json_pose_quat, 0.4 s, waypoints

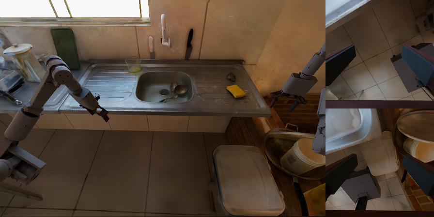R 653 -581 83, 0 0 -100, -33 -94 0, 78. L 591 298 103, 18 -9 -98, -48 -88 -1, 78. Base. Head 0 46. Camera 113 0 648, 70 1 -72, 0 -100 -1
{"right": {"position": [0.653, -0.581, 0.083], "rotation": [0.002, -0.985, 0.170, -0.001], "gripper": 0.078}, "left": {"position": [0.591, 0.298, 0.103], "rotation": [0.022, 0.964, -0.247, 0.100], "gripper": 0.078}, "base": [0.000, 0.000, 0.000], "head": [0.000, 0.798]}

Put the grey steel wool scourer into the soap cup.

{"right": {"position": [0.653, -0.581, 0.084]}, "left": {"position": [0.591, 0.297, 0.103], "rotation": [0.023, 0.963, -0.248, 0.100]}, "base": [0.018, 0.006, 0.000]}
